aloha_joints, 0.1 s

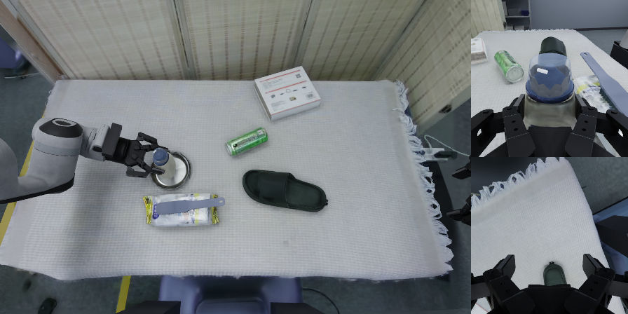R joints -15 -25 -16 -136 -8 112 41, 350 -485 337, 0 0 -100, -92 39 0, 85. L joints 34 34 -17 -116 -51 103 102, 502 194 110, -12 -92 -36, -99 12 1, 56. Camera 213 -28 869, 37 0 -93, 1 -100 1
[0.593, 0.597, -0.304, -2.032, -0.891, 1.793, 1.787, 0.66, -0.267, -0.436, -0.286, -2.378, -0.132, 1.952, 0.715, 1.00]

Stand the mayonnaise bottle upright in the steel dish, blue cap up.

[0.589, 0.635, -0.304, -2.012, -0.885, 1.799, 1.801, 0.19, -0.267, -0.436, -0.286, -2.378, -0.132, 1.952, 0.715, 1.00]
